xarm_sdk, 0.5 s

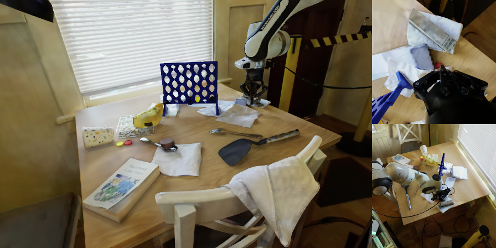R 606 -143 45, 0 0 -100, -97 -22 0, 0. Camera 160 718 459, 64 -60 -48, -71 -70 -7
arm.set_servo_cartesian([606.2, -143.2, 45.4, -179.9, -0.2, -77.0])
arm.set_gripper_position(3)

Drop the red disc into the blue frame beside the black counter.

arm.set_servo_cartesian([611.5, -147.7, 13.5, -180.0, -0.1, -77.0])
arm.set_gripper_position(4)
